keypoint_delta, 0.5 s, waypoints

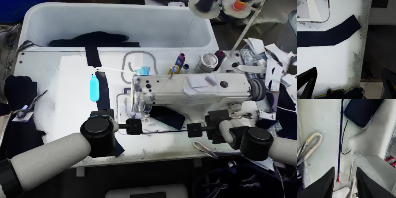R 285 708 241, -7 95 31, -16 -32 94, 31. L -67 676 180, -1 100 0, 12 0 -99, 89. Camera 827, 9 90 43, 99 -10 0

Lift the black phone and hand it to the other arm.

R491589488459438623466441554
